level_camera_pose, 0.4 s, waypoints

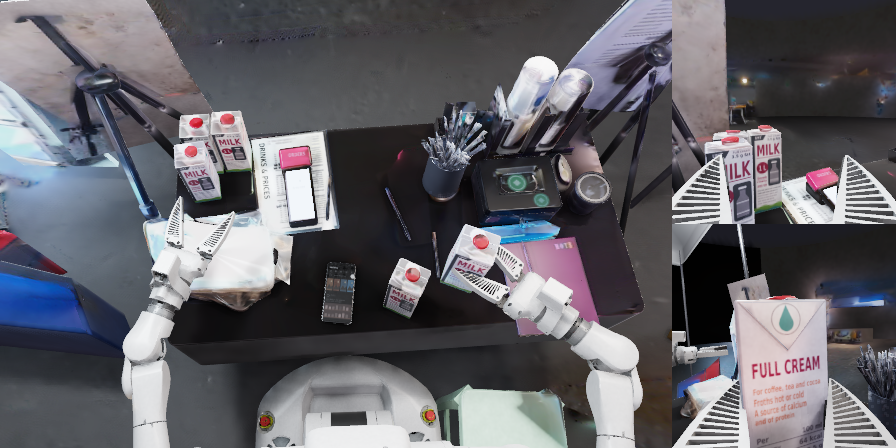R 276 1072 403, -77 0 63, 63 4 77, 84. L -313 1117 539, 29 -1 96, 96 2 -29, 118. Camera 1324, -1 91 41, 100 1 0
R569768351423500563563504577084 L422779385529499596596502471118

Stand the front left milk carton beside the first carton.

R567789348423501564564504577044 L409788393521500598598502479120
